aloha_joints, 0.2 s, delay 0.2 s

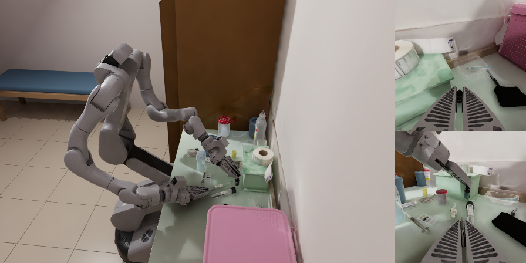R joints -109 -21 17 -103 16 7 40, 428 -251 42, 81 50 -30, 53 -85 0, 6. L joints 58 -10 39 -102 -15 63 23, 574 -185 101, 70 -36 -61, -46 -89 -1, 13. Camera 490 -1305 1122, -8 82 -56, 99 10 0
[1.019, -0.169, 0.672, -1.779, -0.263, 1.106, 0.408, 0.11, -1.901, -0.366, 0.291, -1.803, 0.286, 0.121, 0.701, 0.05]

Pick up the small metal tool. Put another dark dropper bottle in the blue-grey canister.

[1.048, -0.139, 0.680, -1.881, -0.313, 1.144, 0.452, 0.00, -1.936, -0.374, 0.317, -1.879, 0.308, 0.066, 0.691, 0.00]
